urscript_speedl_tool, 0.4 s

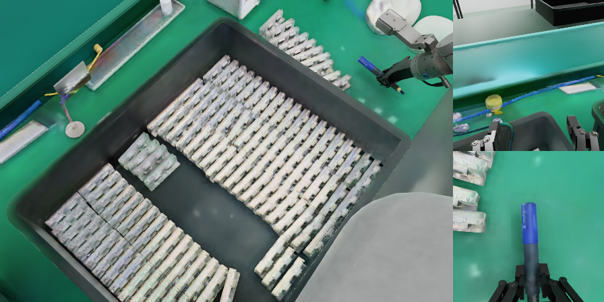R 385 862 632, -21 87 45, 74 -16 65, 16. L -427 555 -6, -57 24 79, 81 -1 59, 72. Camera 907, 0 90 44, 100 0 0

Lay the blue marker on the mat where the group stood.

speedl(in_tool([-0.027, -0.011, 0.040, 0.00, 0.00, 0.00]), a=5) # right
rq_move(255) # right
speedl(in_tool([0.000, 0.000, 0.000, 0.00, 0.00, 0.00]), a=5) # left
rq_move(0) # left
